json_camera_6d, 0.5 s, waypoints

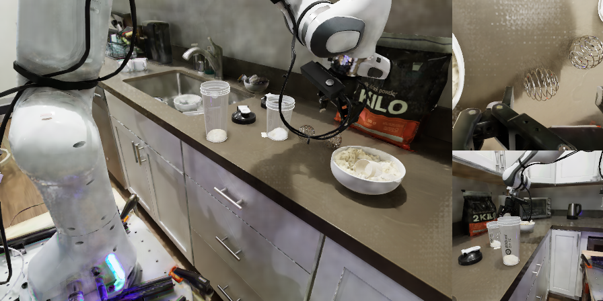R 308 -88 790, 2 70 72, -35 -67 66, 88. Camera 432, -1 -86 -51
{"arm": {"position": [0.308, -0.088, 0.790], "rotation": [-0.936, 0.267, -0.231, -0.353, -0.666, 0.658], "gripper": 0.088}}

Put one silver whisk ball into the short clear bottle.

{"arm": {"position": [0.337, -0.087, 0.802], "rotation": [-0.940, 0.274, -0.204, -0.340, -0.693, 0.635], "gripper": 0.088}}
